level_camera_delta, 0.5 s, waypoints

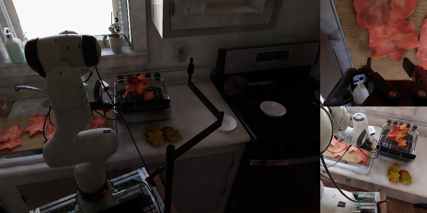R -345 883 1055, -3 99 16, -100 -2 -8, 67. Camera 936, 0 61 79, 100 -1 0

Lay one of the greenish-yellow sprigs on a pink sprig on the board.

R505455492500501500501
